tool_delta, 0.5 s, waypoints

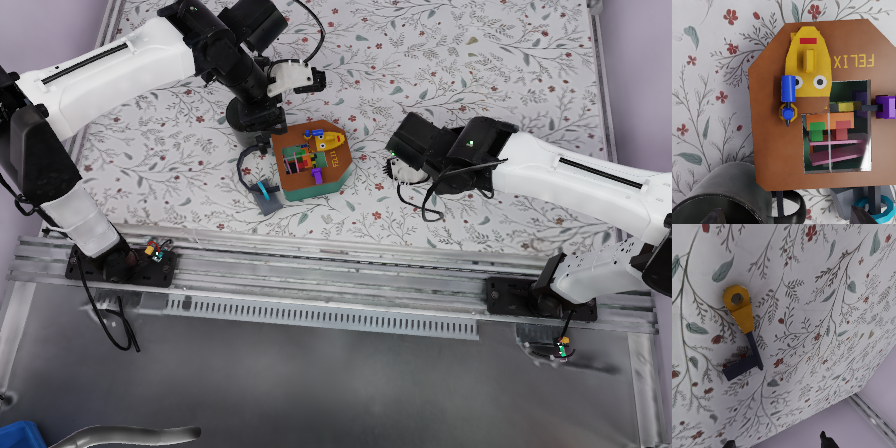R 204 709 360, 21 80 57, -21 -53 82, 40. L -99 696 430, 33 94 6, 17 0 -99, 60. Camera 854, 0 95 31, 100 -1 0

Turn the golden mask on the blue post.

R500500500500500500501 L497501495500500500501
